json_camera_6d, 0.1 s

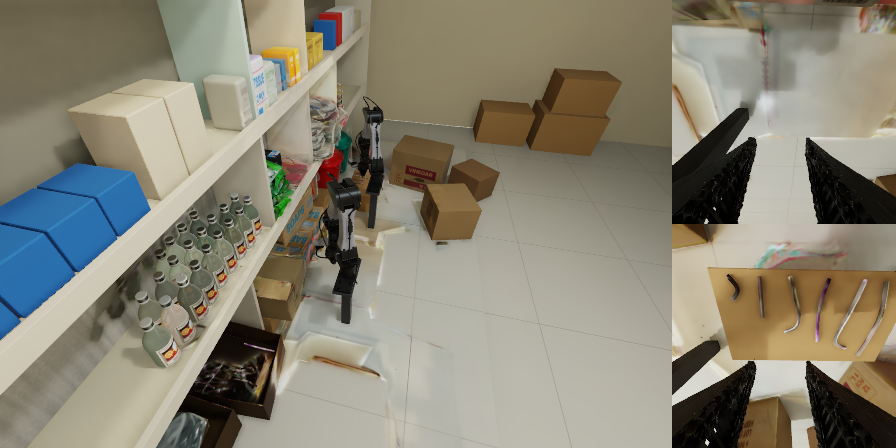R 189 -347 2186, 0 77 64, 26 -62 74, 55. L -6 164 1538, 0 77 64, 24 -62 75, 53. Camera 1370, 0 -77 -64
{"right": {"position": [0.189, -0.347, 2.186], "rotation": [-0.966, -0.169, 0.196, 0.259, -0.619, 0.742], "gripper": 0.055}, "left": {"position": [-0.006, 0.164, 1.538], "rotation": [-0.970, -0.151, 0.188, 0.242, -0.620, 0.746], "gripper": 0.053}}

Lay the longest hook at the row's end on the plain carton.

{"right": {"position": [0.193, -0.355, 2.178], "rotation": [-0.968, -0.161, 0.194, 0.252, -0.617, 0.746], "gripper": 0.055}, "left": {"position": [-0.006, 0.165, 1.538], "rotation": [-0.970, -0.151, 0.190, 0.242, -0.619, 0.747], "gripper": 0.054}}
